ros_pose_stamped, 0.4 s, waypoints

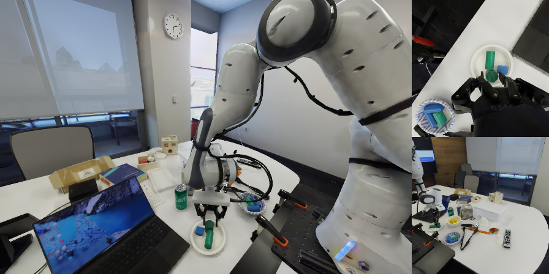R 383 158 59, -18 14 -97, 78 62 -6, 49. Camera 87 492 612, 67 -65 -34, -69 -73 3
pose: {position: {x: 0.3834, y: 0.1578, z: 0.0591}, orientation: {x: -0.435, y: -0.893, z: -0.023, w: 0.110}}
gripper: {position: 0.0487}

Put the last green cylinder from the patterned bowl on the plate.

pose: {position: {x: 0.3653, y: -0.0084, z: 0.0850}, orientation: {x: -0.291, y: -0.938, z: 0.163, w: 0.094}}
gripper: {position: 0.0489}
